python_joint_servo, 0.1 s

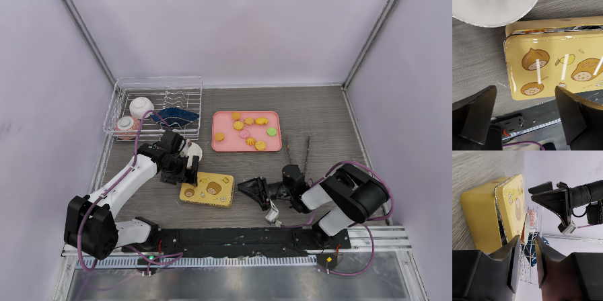R joints 35 90 9 64 -63 -103, 160 -26 102, -16 98 -13, 2 13 99, 20. L joints -24 72 51 -51 9 -16, 197 183 92, 21 -25 -94, -18 -96 22, 82. Camera -169 15 944, 50 1 -86, -1 -100 -2
right.servo_j([0.616, 1.566, 0.154, 1.114, -1.093, -1.801])
right.gripper.move(0.020)
left.servo_j([-0.412, 1.261, 0.884, -0.889, 0.150, -0.278])
left.gripper.move(0.082)

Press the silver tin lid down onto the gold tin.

right.servo_j([0.616, 1.568, 0.151, 1.121, -1.097, -1.797])
right.gripper.move(0.019)
left.servo_j([-0.448, 1.283, 0.913, -0.838, 0.114, -0.340])
